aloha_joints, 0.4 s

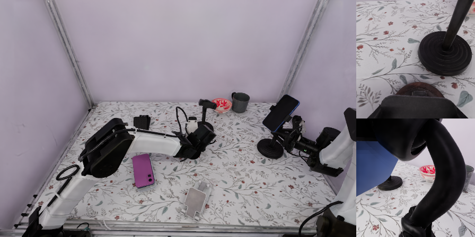R joints -21 120 35 78 -67 -6, 404 -390 107, 70 71 -5, 71 -70 0, 16. L joints -58 141 104 -13 -45 -39, 407 -34 60, 85 -2 -53, -3 -100 -1, 68. Camera -174 4 668, 76 3 -64, 2 -100 -2
[-1.013, 2.454, 1.816, -0.232, -0.782, -0.681, 0.72, -0.367, 2.093, 0.612, 1.358, -1.167, -0.102, 0.17]

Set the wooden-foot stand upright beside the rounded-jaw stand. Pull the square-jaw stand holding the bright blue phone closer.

[-1.006, 2.380, 1.818, -0.298, -0.771, -0.659, 0.56, -0.369, 2.035, 0.609, 1.305, -1.169, -0.102, 0.00]
